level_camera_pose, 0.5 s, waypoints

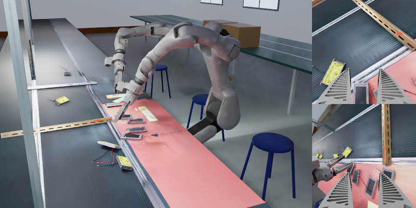R -242 610 1952, -3 75 -67, -35 62 70, 82. L -216 714 1712, -49 87 -9, 16 19 97, 79. Camera 815, 0 34 94, 100 0 0
R440653738497575433465562570082 L446679678451587491516519597079

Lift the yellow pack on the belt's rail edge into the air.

R443648722500563422465573559083 L446678663448585492524523594085
